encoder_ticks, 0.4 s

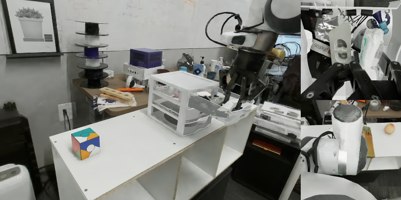R joints -10 1 9 -136 1 143 -96, 522 -9 149, 9 1 -100, -99 -6 -9, 38. Camera 267 532 366, 71 -59 -39, -61 -79 7
1931,2061,2150,496,2059,3675,955,38

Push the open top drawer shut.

1943,1813,2135,294,2146,3756,876,38
